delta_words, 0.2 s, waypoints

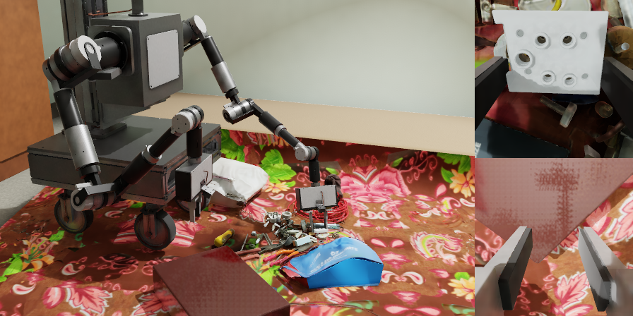R -119 650 1314, -2 100 2, -33 1 -94, 27. L 317 944 1794, 8 93 -36, -98 1 -21, 48. Camera 967, 0 34 94, 100 0 0

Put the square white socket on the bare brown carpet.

R right 0 tipaway 0 close 1 L right 1 up 14 away 1 tipaway 0 close 6
